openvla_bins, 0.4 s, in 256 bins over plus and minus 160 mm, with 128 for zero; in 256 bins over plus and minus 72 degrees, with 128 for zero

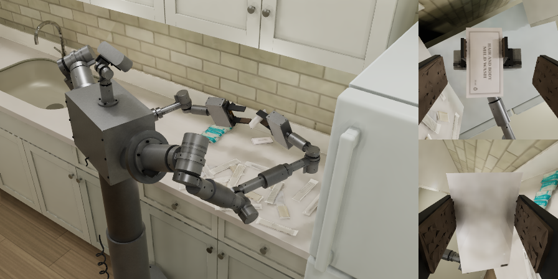R 219 -92 1931, -57 -46 69, 34 63 70, 46. L 152 -103 1964, 85 12 -51, -34 -60 -72, 71. Camera 1275, 0 -83 -56

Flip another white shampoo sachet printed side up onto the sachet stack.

119 109 132 128 128 127 137 138 128 111 127 128 127 235
